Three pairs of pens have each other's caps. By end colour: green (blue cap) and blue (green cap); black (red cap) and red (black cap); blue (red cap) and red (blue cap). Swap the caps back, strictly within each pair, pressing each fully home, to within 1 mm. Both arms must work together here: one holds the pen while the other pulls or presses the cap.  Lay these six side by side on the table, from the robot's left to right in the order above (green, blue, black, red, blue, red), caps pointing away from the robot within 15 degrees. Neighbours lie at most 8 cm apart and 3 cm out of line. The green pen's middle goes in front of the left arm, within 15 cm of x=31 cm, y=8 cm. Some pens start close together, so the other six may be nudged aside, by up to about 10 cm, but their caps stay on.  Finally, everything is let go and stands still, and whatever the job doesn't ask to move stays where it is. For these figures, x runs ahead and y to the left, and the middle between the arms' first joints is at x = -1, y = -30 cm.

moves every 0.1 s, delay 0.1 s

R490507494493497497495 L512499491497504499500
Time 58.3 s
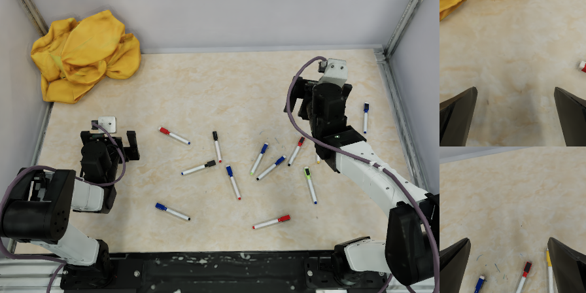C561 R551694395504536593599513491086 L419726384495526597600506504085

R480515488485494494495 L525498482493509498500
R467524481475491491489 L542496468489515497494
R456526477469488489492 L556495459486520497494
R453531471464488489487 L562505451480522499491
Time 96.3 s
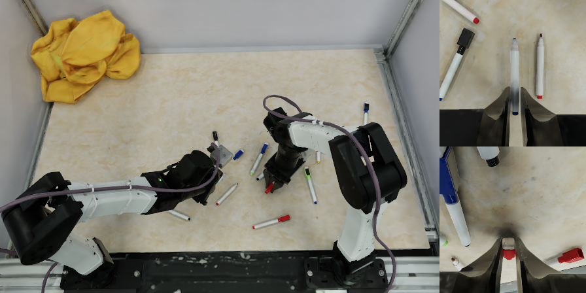C561 R530743350495599492574498432013 L488733347547572551573500432008

hold
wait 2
R500500500500500500514
R500500500500500500514
R500500500500500500513
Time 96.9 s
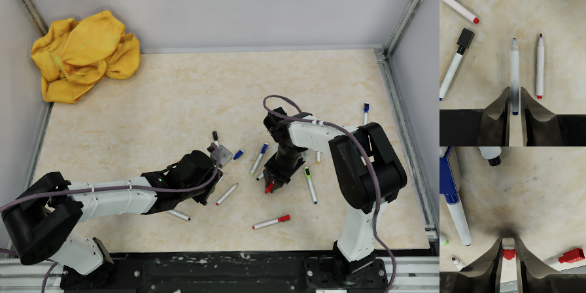C561 R529743350494599492574499432018 L488733347547572551573500432008

hold
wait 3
R500491500
R500482500
R500472500
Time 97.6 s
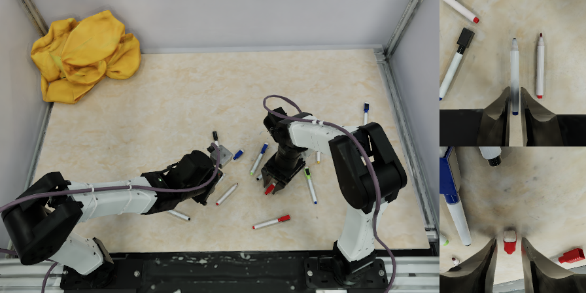C561 R529743350494599492574499432025 L488733347547572551573500432008

R499462502
R488460517503500501508
R478463529503500501508
R464472543502500500515
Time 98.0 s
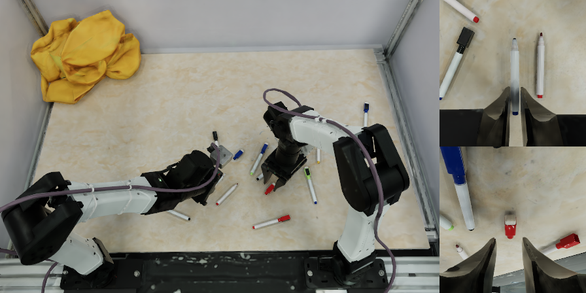C561 R529738350495599490574497432027 L488733347547572551573500432008

R456483549499500499509
R452497547497501498514
R453503545496502498508
R465506531497502498509
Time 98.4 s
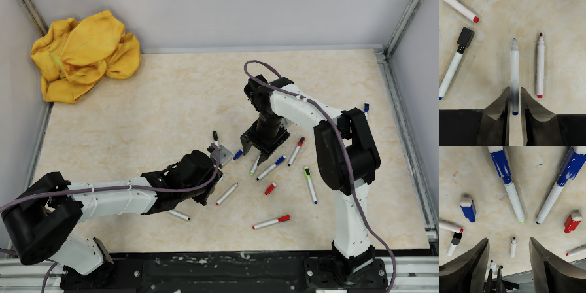C561 R515733371493600495575502434046 L488733347547572551573500432008

R475507520497502498500
R488508503497502498500
R493507498498502498500
R494510497
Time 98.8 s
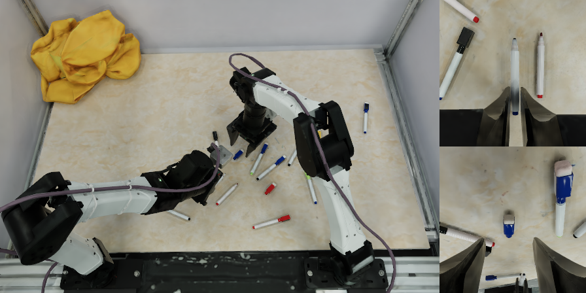C561 R509737379494600493575500433052 L488733347547572551573500432008

R494514498
R494518497
R494520496
R494514497
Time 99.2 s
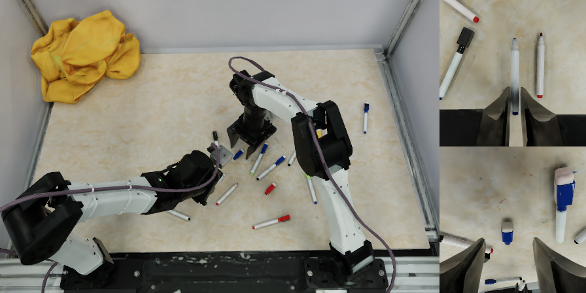C561 R509741378494599492574499433052 L488733347547572551573500432008

R493508498
R493503499
R493502499
R494502498
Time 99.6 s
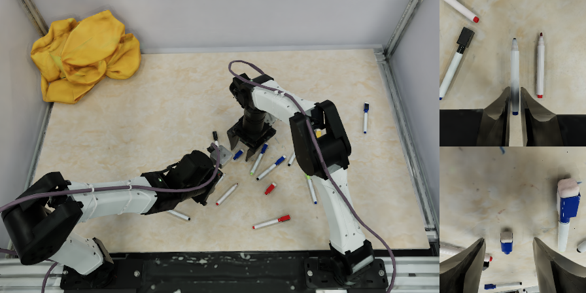C561 R509743378494600492574499433052 L488733347547572551573500432008

R494502497
R495502497
R497501498
hold
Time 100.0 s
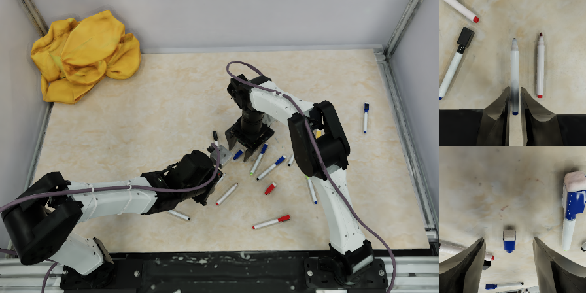C561 R507743377494600492574499433052 L488733347547572551573500432008

hold
hold
hold
hold
R501500500499500500460
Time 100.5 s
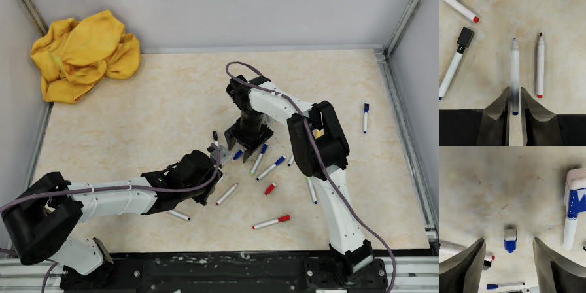C561 R507743377494600492574499432052 L488733347547572551573500432008

R501500500499500500460
R501500500500500500460
R500499502500500500486
R500499502500500500488
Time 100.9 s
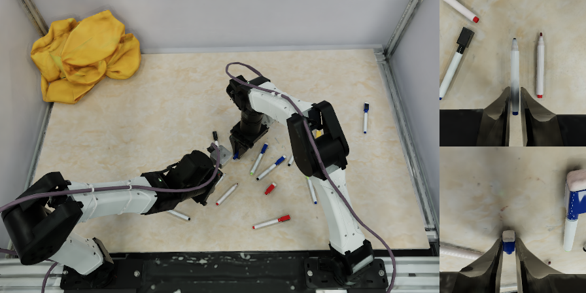C561 R507744377495599492574498432012 L488733347547572551573500432008

R500499501500500500489
R500499502500500500489
R500490501 L505500505
R500481501 L510500510
R499471501 L510500510
R499464501 L511498509
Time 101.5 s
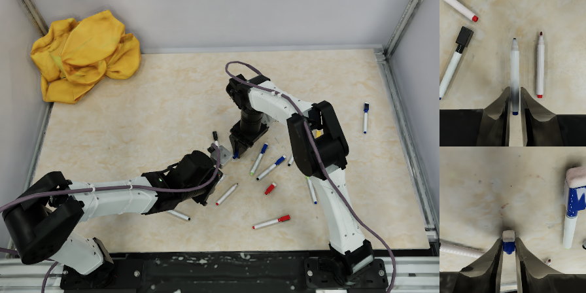C561 R507742377495599491574498432012 L488734347547573550573500432008

R503471491501501500490 L509494508
R507480480500503500490 L509492508
R510486470500505500490 L508493508
R508484471503506501490 L509492508
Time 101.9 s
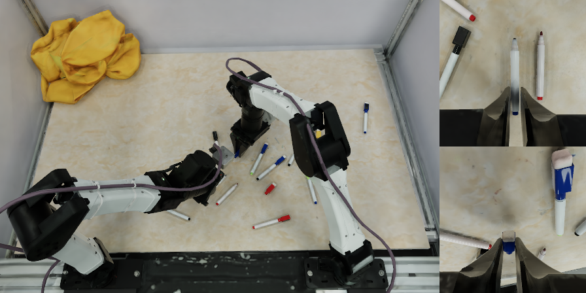C561 R509739374497599488573494432012 L489735347546574550573500432008

R498481483506504503490 L507494507
R490481493507502504490 L504497505
R486484498507501504490 L501500502
R488488496505501503490
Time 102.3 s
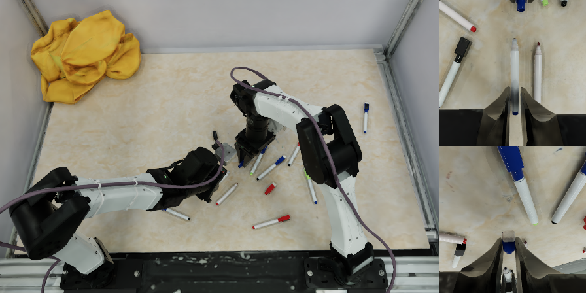C561 R510738367497599488570493429012 L491733349547572550573500432008

R492488496504501503490
R494486498504501503490
R495485500505501503490
R496484500505500503490
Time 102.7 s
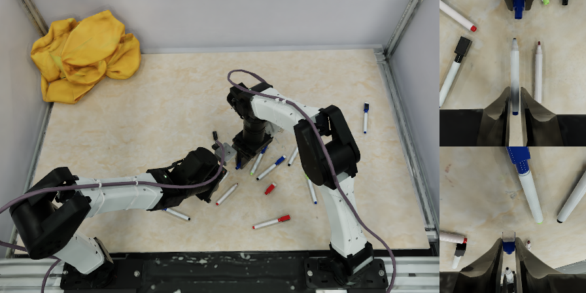C561 R509739366497599488570493429012 L491733349547572550573500432008

R496484500505500503490
R496484500504500503490
R496485500504500502490
R497491500503500501490
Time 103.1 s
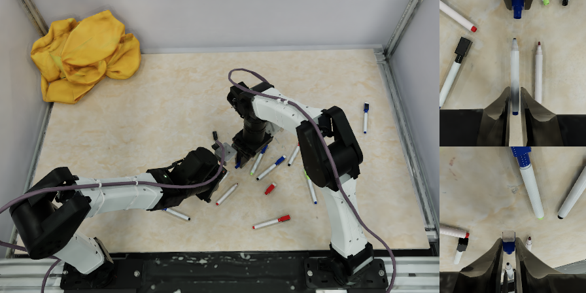C561 R508736366495599491570497428012 L491733349547572550573500431008

R499498499
R501503499
R502504500
R502503500
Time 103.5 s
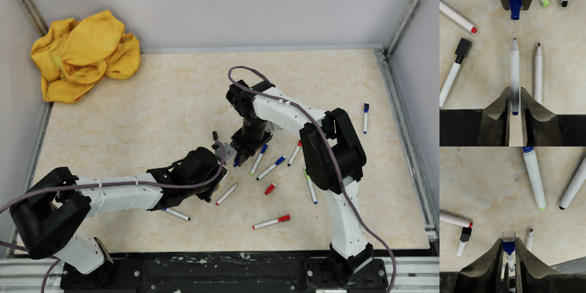C561 R507734366494600492570499428012 L491733349547572551573500431008

R502503500
R502503500
R501503500
R501502501
R501502501
R501502501
R501502501
R501502501
R501502501
R501502501
R501502501
R501502500
hold
R498502499
R496503497499499500490
R495503496499498500490
R493503495
R493501496
R493500496
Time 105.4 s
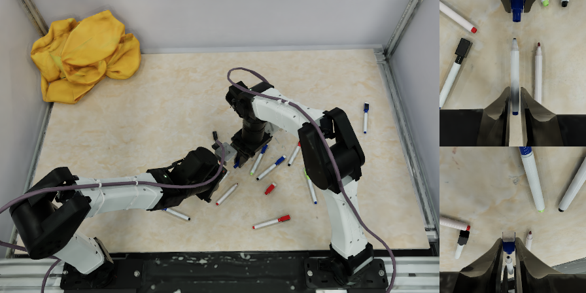C561 R507735366495600492570497429012 L491733349547572551573500431008

R495500498
R496500499
R496500499
R496500499
R496500499
R496499499
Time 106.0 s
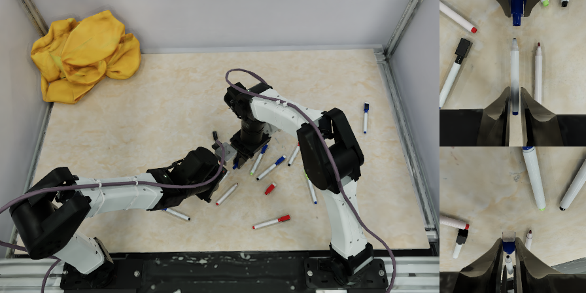C561 R506736365495600491571497429012 L491733349547572551573500431008

R497499500
R498499501
hold
hold
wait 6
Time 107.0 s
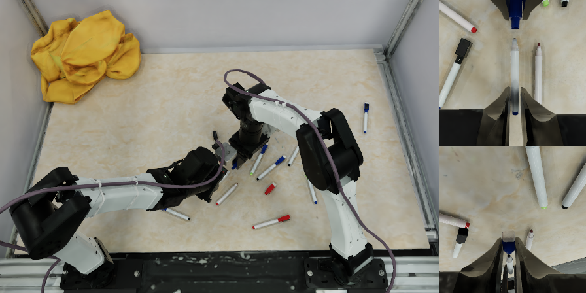C561 R506736365495600492571497430012 L491733349547572551573500431008

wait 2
R499500498500499500490
R497500497
R495500495500497500490
R492500492500496500490
R491500492500496500490
R492500492500496500490
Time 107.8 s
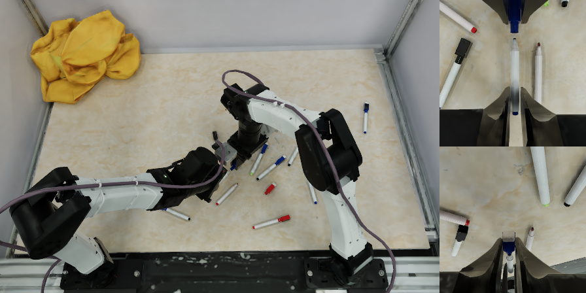C561 R504735364495600492572498431012 L491733349547572551573500431008

R495500495
R498500497
R499500498
R499500498
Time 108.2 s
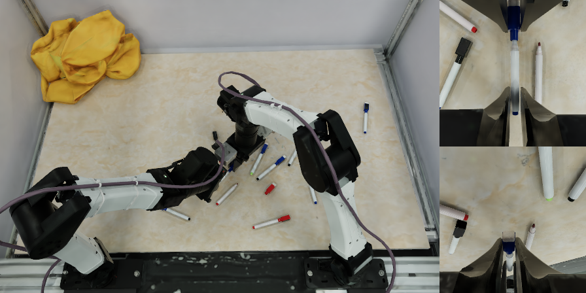C561 R503735363495600492574498432012 L491733349547572551573500432008

R499500498
R499500498
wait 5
R499500498
R496500495
R493500491499499501490 L505495504502499498493
R491499487497499502490 L508490508504499496493
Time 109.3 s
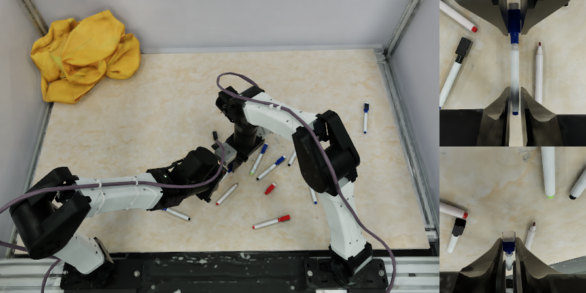C561 R502735362495600492574498433012 L490733349547572550573500432008

R488498483495498504490 L512485511506499493493
R486498480493498506490 L516480515508498491493
R483497476491497507490 L520475519510498488493
R480497472489497509490 L524470522512498486493
R480497473489497509490 L523470522512498486493
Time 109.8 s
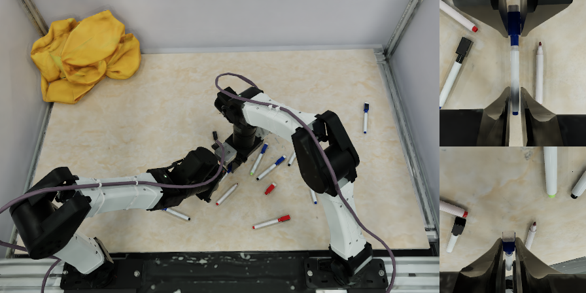C561 R502735362496600492575498434012 L490733349547572551573500432008

R482497475490497508490 L523470520512499486493
R484498477493498506490 L521473518509499489493
R486498479495498503490 L519476516506499492493
R486498479495498504490 L519476517506499491493
R486498479495498504490 L519476516507499491493
R486497479494498504490 L519475516507499490493
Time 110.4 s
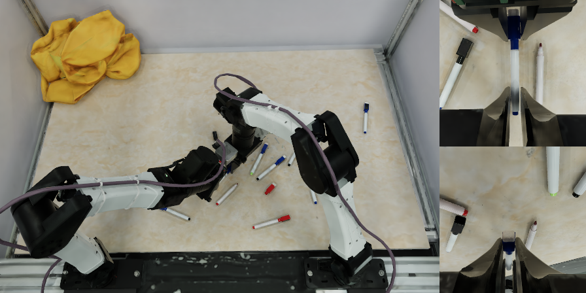C561 R501735361496600492575498434012 L491733349546573551573501432008

R486497479494499505490 L519475516507499490493
R486497479494499505490 L519475516507499490493
R486497479494499505490 L519475517507499490493
R486497479494499505490 L519475517508499490493
R486497479494499505490 L519475517508499490493
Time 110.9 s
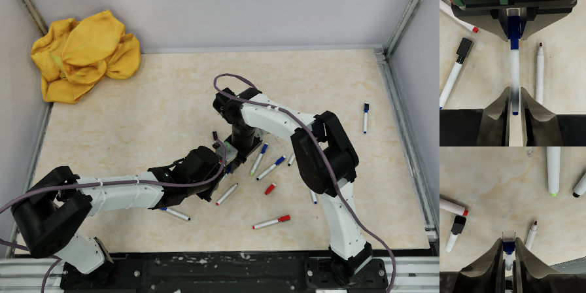C561 R501735362496600493575498434012 L491733349546573551573501432008

R486497479494499505490 L519475516508499490493
R486497479493499505490 L519475517508499490493
R491498485495500504490 L513483511506499492493
R496499492497501503490 L508490505504500495493
R500499497498502501490 L503496501502500497493
R504500502500502500490 L499501497500500500493
R504499501 L499501498
R503499501 L499501498
R503499501500502500523 L498500499
R503499501500502500523 L498501499
R503499501500502500521 L498500499
R503499500 L498501498
R502500499 L497502497
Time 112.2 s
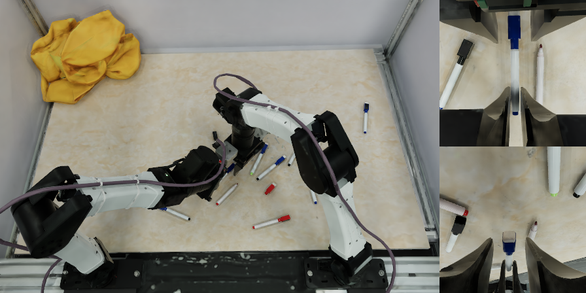C561 R501735362496600493575498434034 L491733350546573551573501432008

R502499499 L497502497
R502500499 L497502498
R507494504500501500510 L493502494
R511489510500501500510 L489502489
R516481517500501500507 L483502483
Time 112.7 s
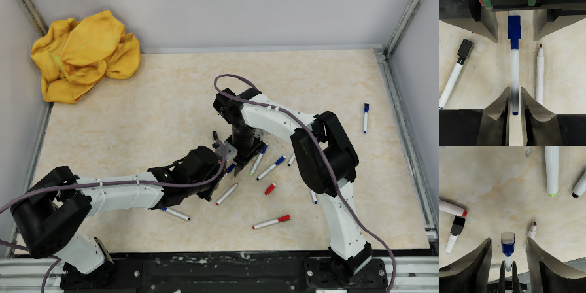C561 R502736362496600492574498433040 L490733349546573551573501432008

R519473521 L481501480
R526479507 L478495497499493501493
R534490488500496500500 L475489515499486501493
R549502466499496500500 L467487539498476502493
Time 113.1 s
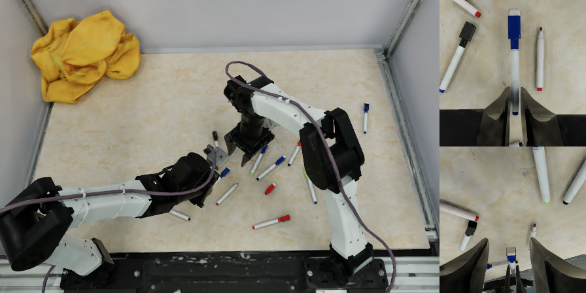C561 R508732367495600492571498430044 L486731346547571552574500433008

R556503460500496501500 L459486556497468503493
R551503468504496503494 L457486567498462502493
R542504478506496504494 L456495569497460502493
R522504492506495504500 L454511563496461503493
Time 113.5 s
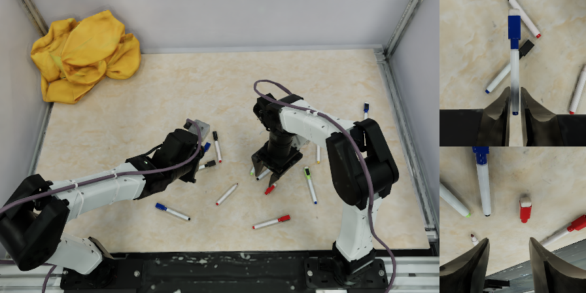C561 R526734352498599487570492429041 L475725363530571564591499458008

R508502500505495503500 L454518560495462503493
R498500507504495503500 L464519547497470503493
R497499506504496502500 L474517537499477501493
R498499503502496501500 L487514522501486501493
